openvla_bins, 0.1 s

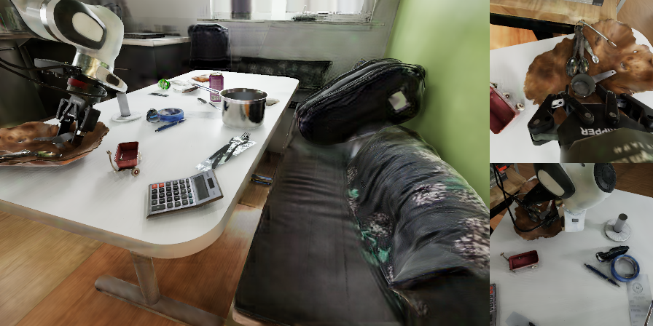R -466 -64 628, -32 95 -1, -85 -28 43, 69. Camera 318, 3 -86 -51

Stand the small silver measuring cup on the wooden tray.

129 126 128 128 128 128 201
